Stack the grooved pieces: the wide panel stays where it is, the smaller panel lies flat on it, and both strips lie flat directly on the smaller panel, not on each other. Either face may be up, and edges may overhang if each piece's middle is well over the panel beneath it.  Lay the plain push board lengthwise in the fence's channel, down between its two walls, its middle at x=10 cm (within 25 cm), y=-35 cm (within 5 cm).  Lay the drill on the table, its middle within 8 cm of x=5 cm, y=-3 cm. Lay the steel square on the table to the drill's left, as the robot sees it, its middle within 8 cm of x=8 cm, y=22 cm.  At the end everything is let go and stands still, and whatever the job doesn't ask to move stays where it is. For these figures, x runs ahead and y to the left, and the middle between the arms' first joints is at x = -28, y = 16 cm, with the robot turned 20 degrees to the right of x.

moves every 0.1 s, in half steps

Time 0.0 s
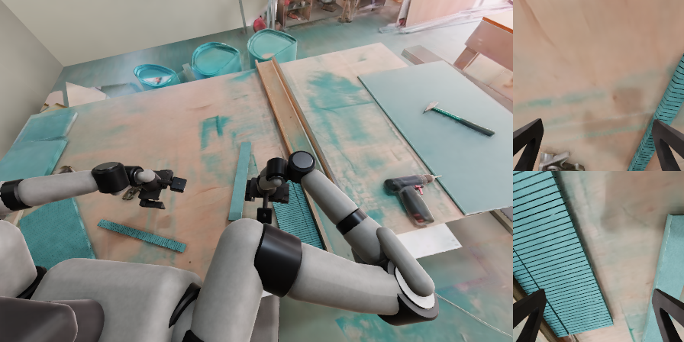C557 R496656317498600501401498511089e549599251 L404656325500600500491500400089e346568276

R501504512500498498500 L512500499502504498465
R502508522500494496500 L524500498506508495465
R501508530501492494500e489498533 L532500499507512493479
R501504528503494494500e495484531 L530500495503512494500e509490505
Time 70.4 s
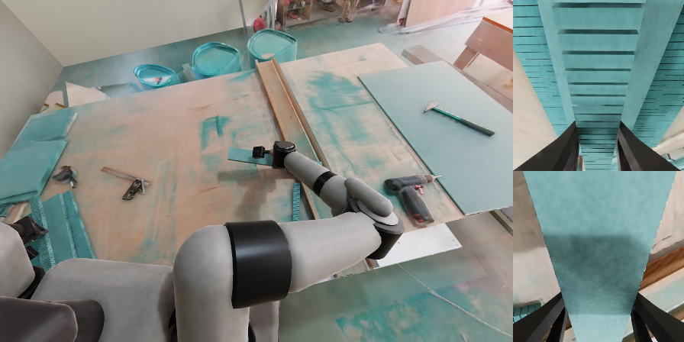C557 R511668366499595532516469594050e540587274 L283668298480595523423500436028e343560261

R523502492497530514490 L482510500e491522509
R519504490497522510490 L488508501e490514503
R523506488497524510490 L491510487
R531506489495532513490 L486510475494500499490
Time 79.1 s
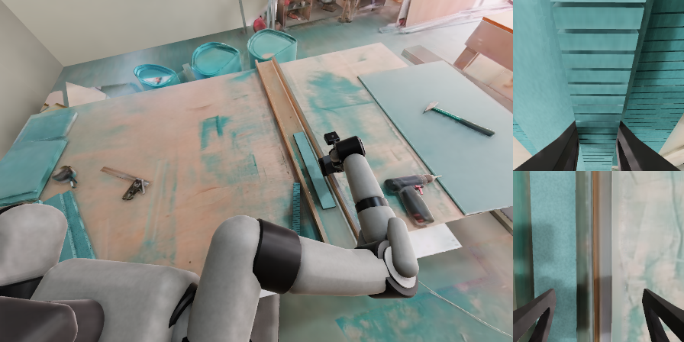C557 R560666354502593537598491519073e547600258 L274677296482596522422500437028e339574265

R522502482 L500504502
R524502480500500496500
R524504480500500496500
R522502482502500496500
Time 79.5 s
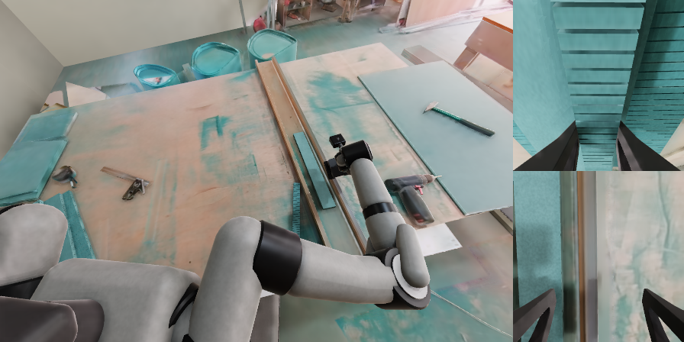C557 R565665351504592538598488518073e549598254 L274678297482596523422500437028e339575265

R522504480
R524504480500500496500 L500502502500502500514
R524504480502500496500 L500502502500502500512
R522504480 L500500500500502500509e493496493
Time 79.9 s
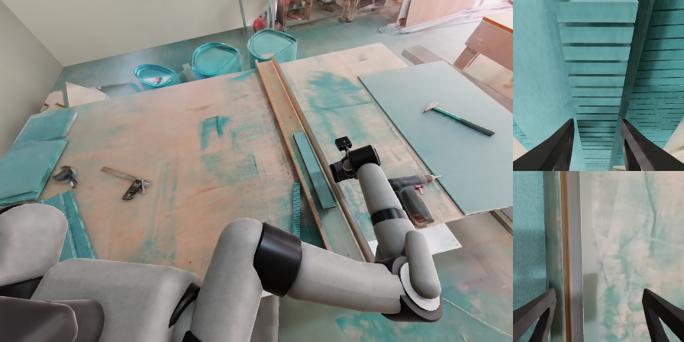C557 R570665347507592540597485518073e550597251 L274677298482596524421501438039e339575265

R524506478500500496500 Le493496493
R524506478499500494500 L499504486
R522502482 L497502488
R522504480500500496500 L499494512
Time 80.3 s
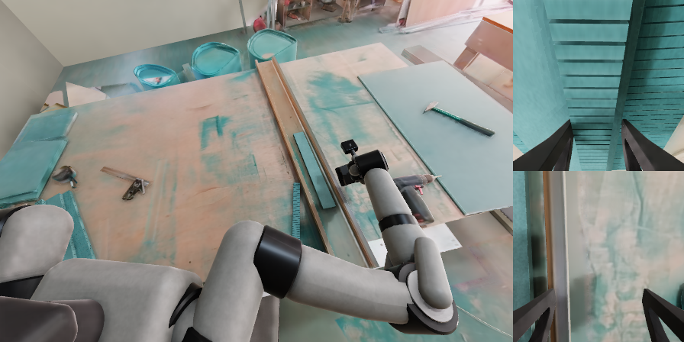C557 R575664344510591540597482517073e551594248 L274678296482596523421500439039e338574264

R522506478500500496500 L501494510
R522506478
R524506478500500496500 L502500498
R524506480500500496500 L502496502
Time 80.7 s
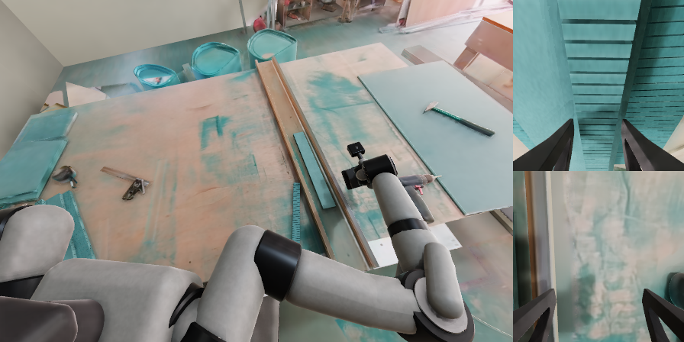C557 R580664340512590541596479517073e552592245 L274677297482596523421500439039e338574264

R522508478500500496500 L504492500
R522508476500500496500 L500488502
R524512474499500494500 L498486502
R517520470 L500488502
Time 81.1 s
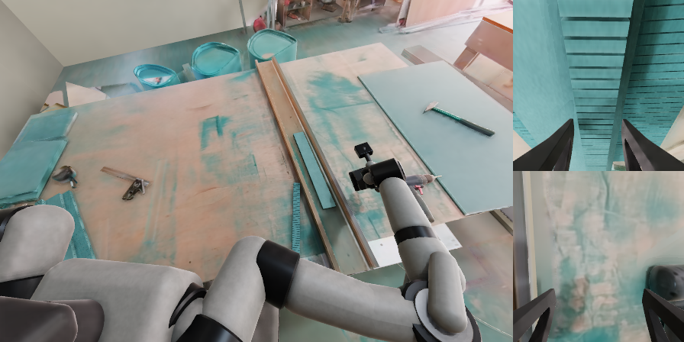C557 R585662338517589543595474516073e552592241 L274675296482596523421500439039e338573264

R515524468496498500500 L502486502
R519516472 L504482504
R522512474498502498500 L502480502
R524512474 L500478504
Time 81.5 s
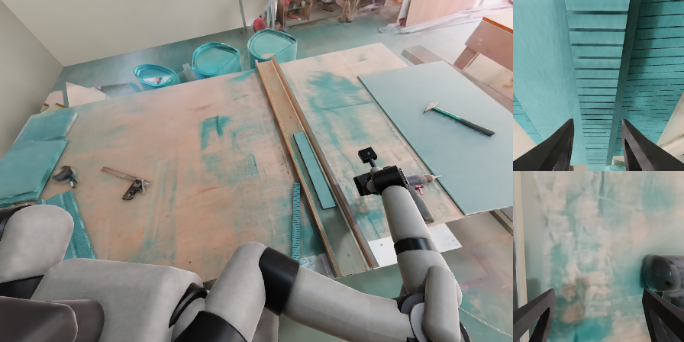C557 R589663334518589543595472517073e552597237 L274673297482596523421500439039e339570263

R524512474500502498500 L500478502
R526508474 L507484507500498498500
R524512474500502500500 L511488511
R526510474500502498500 L513488515500498498500
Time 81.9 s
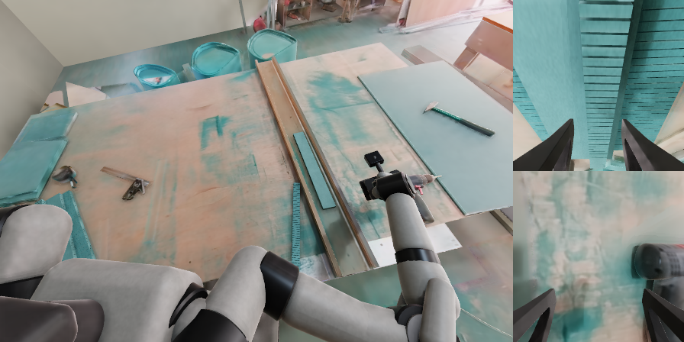C557 R593663330521588543594470516073e551600234 L275670298482596523422500438039e339568263

R526508476 L511488513
R524508476500500498500 L509488511498496498500
R526508476502500498500 L514490517498496498516
R526508476 L518490524500496498516
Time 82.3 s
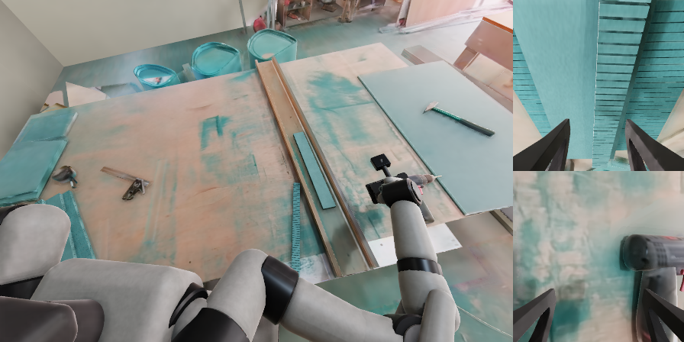C557 R598662327523587545593467516073e549602231 L277669299482596521423500436049e339566262

R526510474500502498500 L523490528500496496509
R526508474 L521488528500494496500
R524506476500502498500 L519488528500494498500
R528506473500502498500e489526485 L521492528500496496500
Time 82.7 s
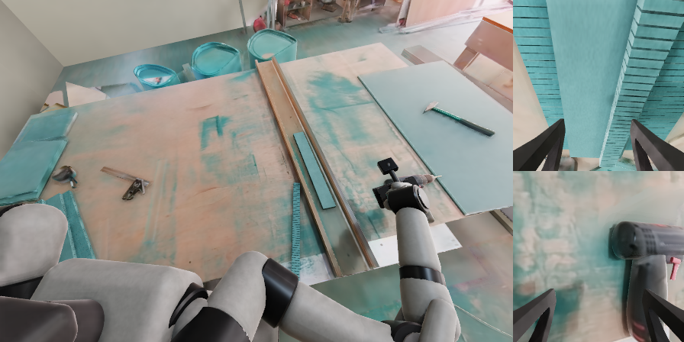C557 R603662323526586544592464515073e548604229 L281668303483597519426500432054e339564262

R526508476500500498500e489528485 L523494528500496496500
R522508478502502500500 L523496530500496498500
R520508480502500500500 L527500532500496496500
R524506476502502498500 L527500530499496494500
